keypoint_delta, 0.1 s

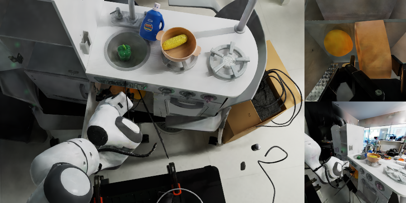R -132 1189 465, 11 70 71, -99 -1 16, 68. Camera 1268, 0 94 33, 100 0 0

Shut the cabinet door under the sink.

R503491502497499500506501499
